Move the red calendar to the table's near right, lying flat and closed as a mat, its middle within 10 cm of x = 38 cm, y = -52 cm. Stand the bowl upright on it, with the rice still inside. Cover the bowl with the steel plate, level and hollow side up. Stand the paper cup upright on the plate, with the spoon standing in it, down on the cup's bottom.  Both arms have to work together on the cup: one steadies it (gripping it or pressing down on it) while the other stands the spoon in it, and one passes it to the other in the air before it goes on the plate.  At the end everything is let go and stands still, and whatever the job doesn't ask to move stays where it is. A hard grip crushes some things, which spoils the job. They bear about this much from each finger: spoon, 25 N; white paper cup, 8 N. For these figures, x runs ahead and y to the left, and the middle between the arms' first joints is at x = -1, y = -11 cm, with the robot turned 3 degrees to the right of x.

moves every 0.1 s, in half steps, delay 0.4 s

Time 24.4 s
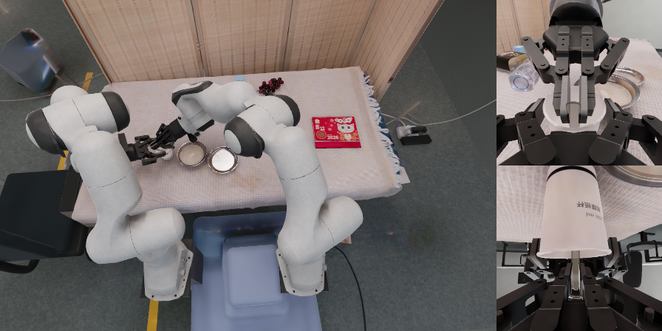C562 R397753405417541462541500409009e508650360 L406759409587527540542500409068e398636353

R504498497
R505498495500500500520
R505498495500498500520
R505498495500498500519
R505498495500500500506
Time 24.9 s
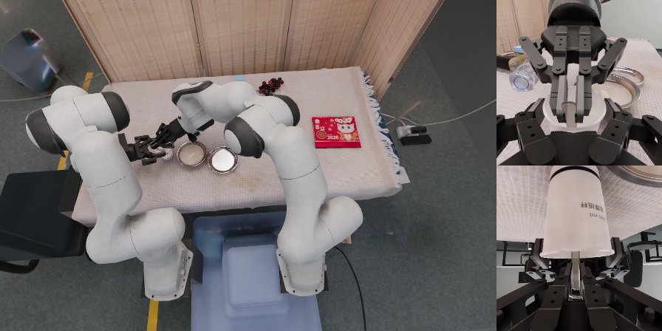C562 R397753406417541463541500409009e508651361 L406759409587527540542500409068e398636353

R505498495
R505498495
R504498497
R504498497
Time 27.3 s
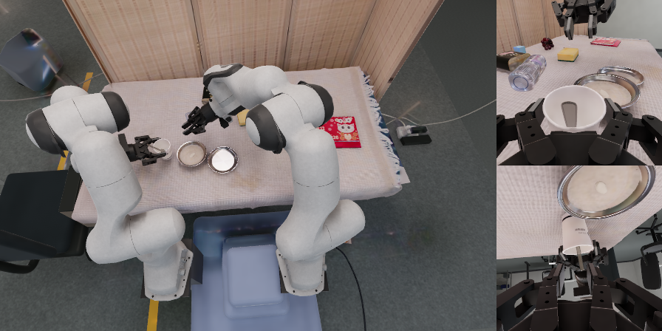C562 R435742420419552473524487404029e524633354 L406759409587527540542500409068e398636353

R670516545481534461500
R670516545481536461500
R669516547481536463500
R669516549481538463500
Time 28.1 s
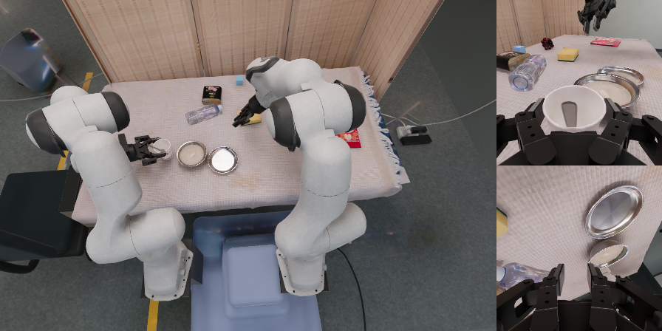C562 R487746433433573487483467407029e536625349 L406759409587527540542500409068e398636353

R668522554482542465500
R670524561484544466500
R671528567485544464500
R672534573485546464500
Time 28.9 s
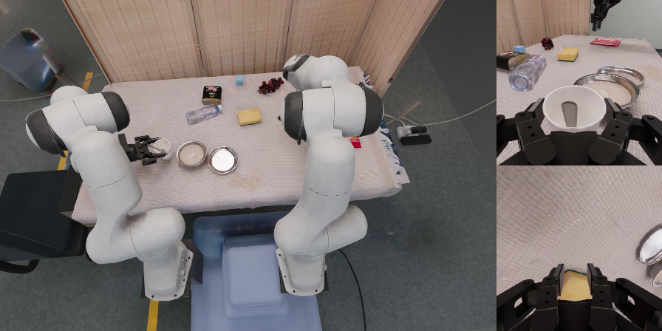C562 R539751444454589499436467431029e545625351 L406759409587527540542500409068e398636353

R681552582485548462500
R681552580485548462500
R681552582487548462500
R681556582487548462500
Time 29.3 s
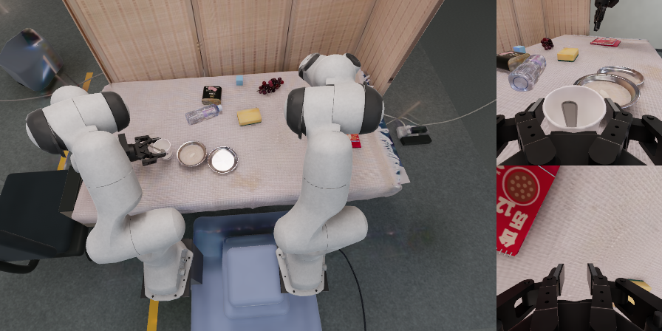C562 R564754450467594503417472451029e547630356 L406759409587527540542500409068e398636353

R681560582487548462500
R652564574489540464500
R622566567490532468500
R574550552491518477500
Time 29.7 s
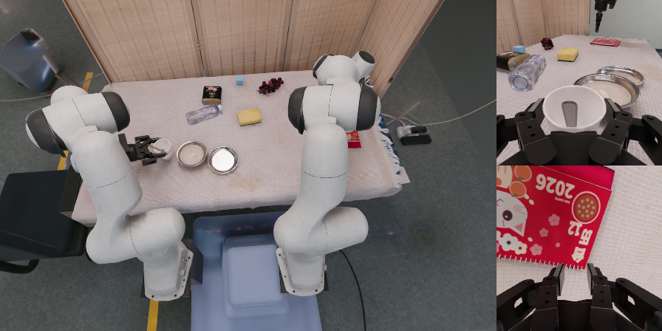C562 R589759457481598504405482476029e551639365 L406759409587527540542500409068e398636353

R539532543494508483500
R517514537496502487500
R510502532496500487500
R508498527495500489500
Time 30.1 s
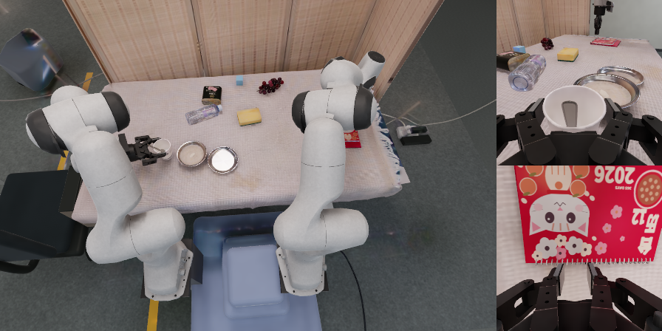C562 R611767463493600503400493497029e555650373 L406759409587527540542500409068e398636353

R509500525495500489500
R507502523497500492500
R505502521499500492500
R502500516
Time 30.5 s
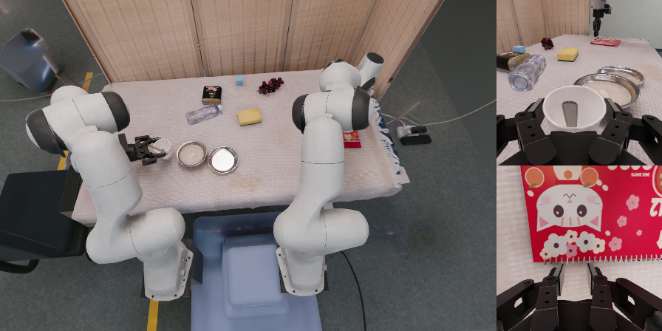C562 R613770465496600502400496499029e556655375 L406759409587527540542500409068e398636353

R501498510
R499496504
R500494500
R501494496
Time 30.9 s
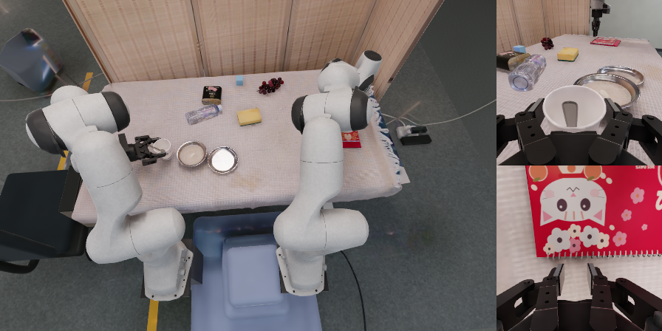C562 R614770467499600500400499500029e556657376 L406759409587527540542500409068e399636353

R501496496
R499496496
R497496496
R497496496
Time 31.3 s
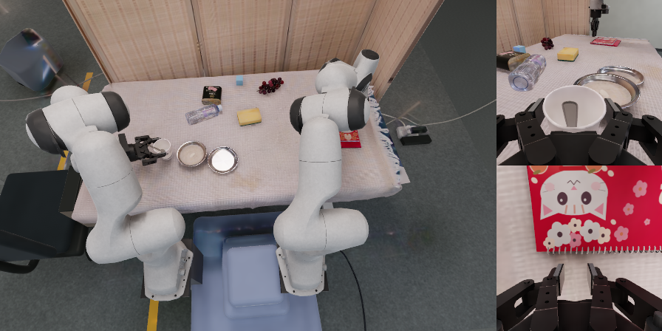C562 R614770469501600500400501500029e555658377 L406759409587527540542500409068e399636352

R497496496
R497498496
R497498496
R497498496
R497498496
R497498496
R496496497
R496496497
R496508501500498502535
R496518503500498502535
R496526503500498502534
R499530504500498500521
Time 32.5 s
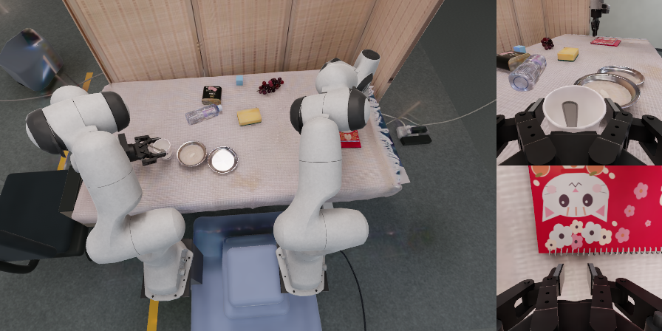C562 R614770468501600500400501500029e555658377 L406759409587527540542500409068e399636352

R503530504500498500509
R507532507
R511534509
R513536512
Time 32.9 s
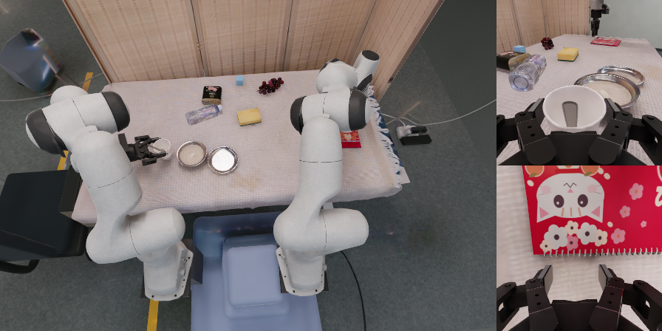C562 R613771468499600500400499500060e555658376 L406759409587527540542500409068e399636352

R515532512
R514528514503498494500
R514524516503496494500
R514522516503496494500
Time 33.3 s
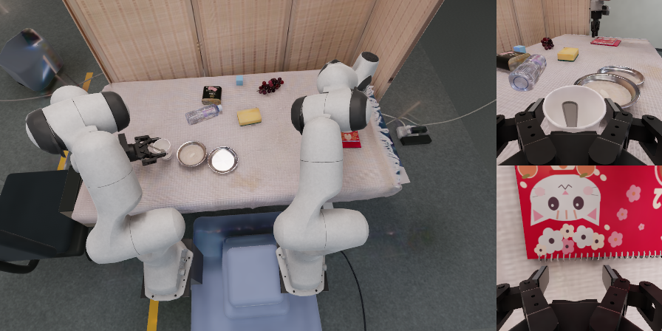C562 R612773467498600499400498500064e556658377 L406759409587527540542500409068e399636352

R514522514503496494500
R514522514503498494500
R512520514
R509516511
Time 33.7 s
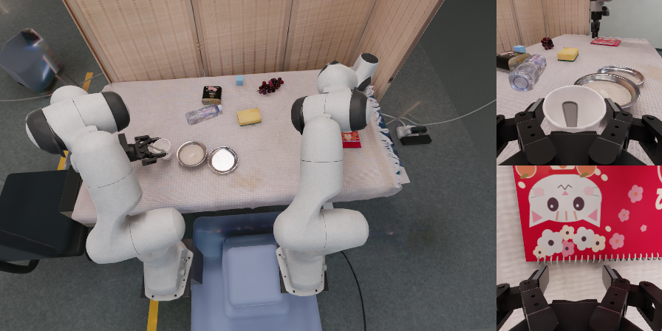C562 R612774467498600499400498500064e556659377 L406759409587527540542500409068e399636352

R504508513
R505500511
R503496506
R504494503
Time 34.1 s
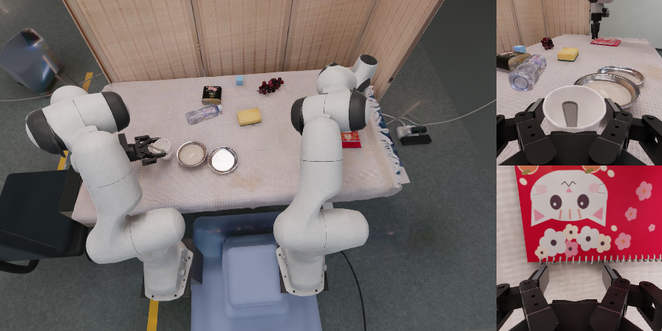C562 R613776467500600500400500500064e556660377 L406759409587527540542500409068e399636352

R502494498
R498498498
R496500497
R494500497
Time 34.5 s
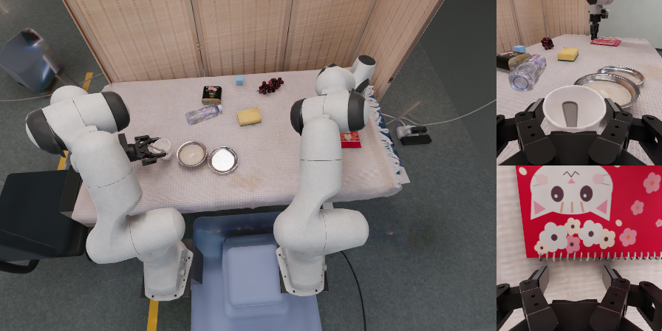C562 R614777469501600501400501499064e556662378 L406759409587527540542500409068e399636352

R494500497
R494500497
R496498499
hold
hold
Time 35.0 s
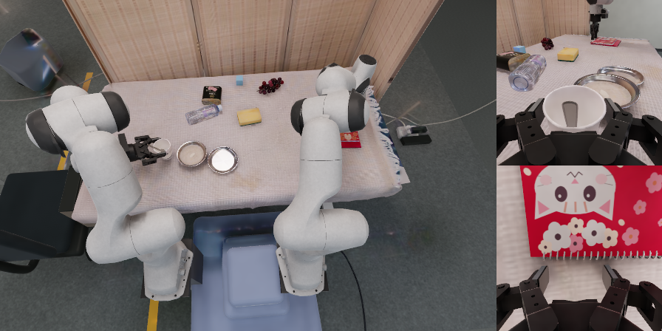C562 R614777469501600501400501499064e556662378 L406759409587527540542500409068e399636352

R497498490
R498498482
R504498458500510500500
R507498434498520500500
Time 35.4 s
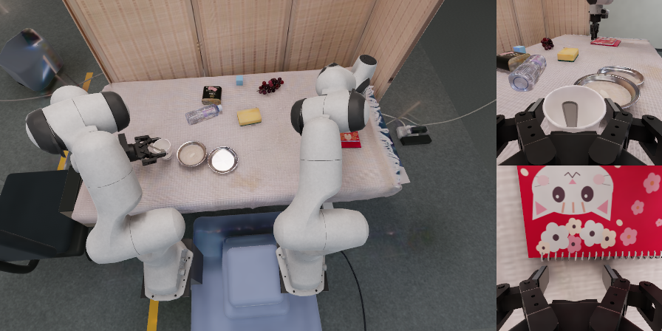C562 R614777469500600501400500499064e556662378 L406759409587527540542500409068e399636352

R507496414500530500500
R501490403500536500500
R492490392500540500500
R500500500500500500500
hold
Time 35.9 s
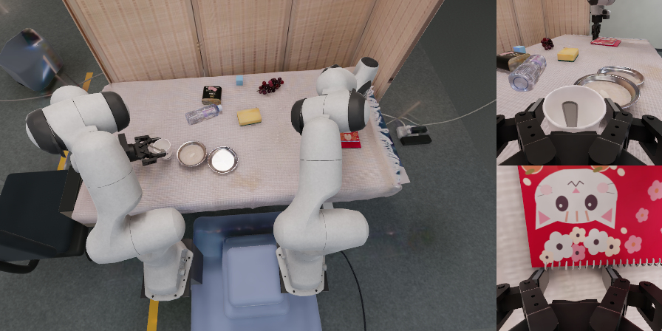C562 R616778465500600500400500503064e556661378 L406759409587527540542500409068e399636352

R497496508
R497498506
R497500504
hold
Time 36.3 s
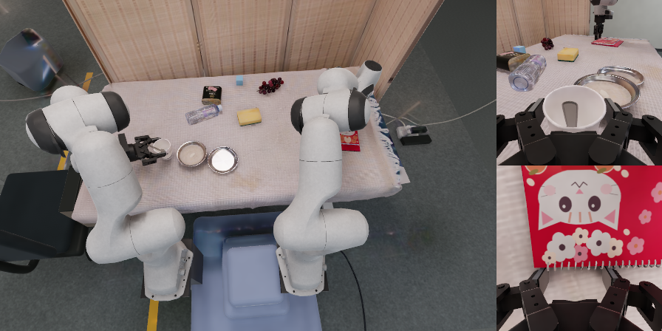C562 R617778462499600501400499508064e556659377 L406759409587527540542500409068e399636352

hold
hold
hold
R504500499
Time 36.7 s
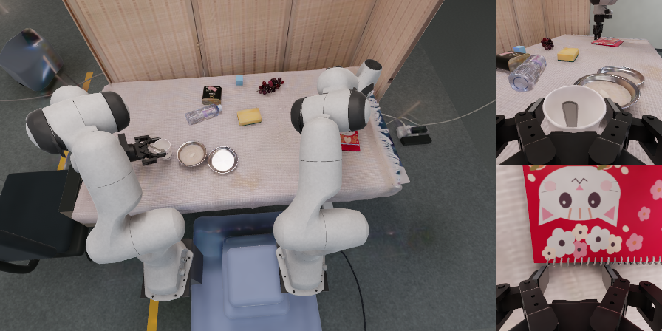C562 R617777463500600501400499507064e556659377 L406759409587527540542500409068e399636352

R504500497
R504498499
R504496503
R505492509
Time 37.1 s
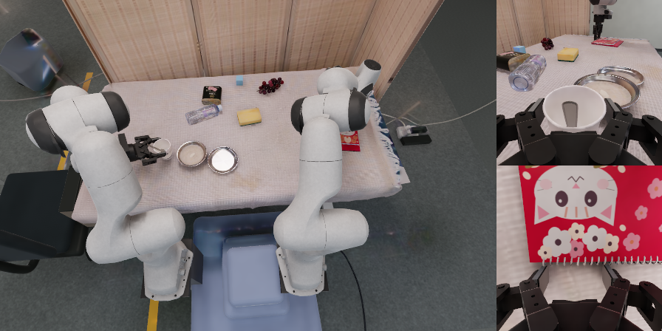C562 R616778464499600501400499507064e556660377 L406759409587527540542500409068e399636352

R507468511
R508446513
R499448510
R487456504
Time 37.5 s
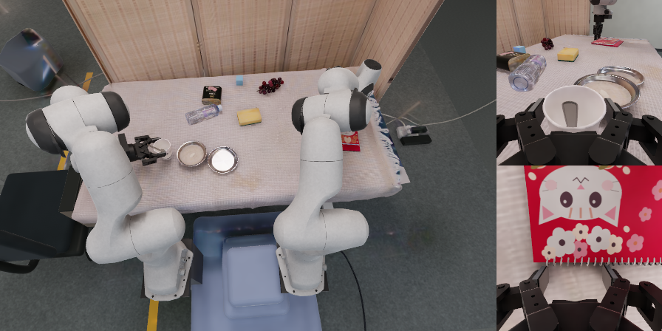C562 R617777463500600501400500506064e556660377 L406759409587527540542500409068e399636352

R478472497498506502500
R475486493496506499500
R477492491496504499500
R481494491
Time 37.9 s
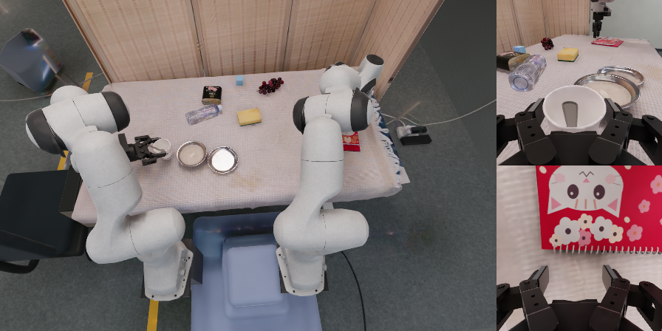C562 R618773466500600501400500504064e557659377 L406759409587527540542500409068e399636352

R485492492
R489492491
R489492491
R491492491
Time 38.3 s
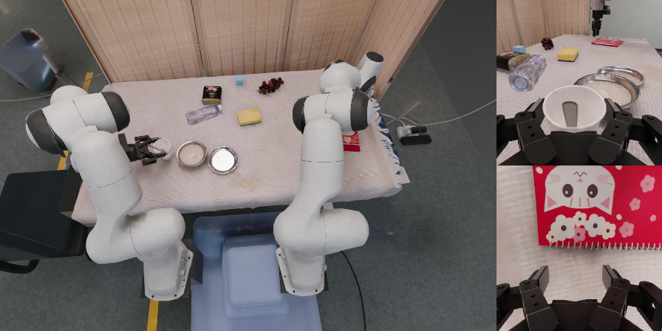C562 R617771467500600500400500505064e557658376 L406759409587527540542500409068e399636352

R493492491
R495492489
R497494490
R499496492
